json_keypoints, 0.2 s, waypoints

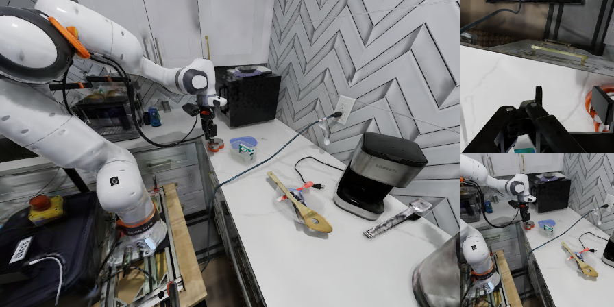R 357 186 119, -8 -12 -99, -5 99 -12, 55. Camera 154 -478 515, 35 74 -57, 90 -44 -2
{"arm": {"points": [366.0, 200.2, 238.1, 358.6, 148.3, 123.8, 354.7, 222.9, 114.9]}}

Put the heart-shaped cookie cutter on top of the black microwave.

{"arm": {"points": [354.9, 234.0, 247.5, 360.5, 192.8, 131.9, 363.6, 244.9, 125.5]}}
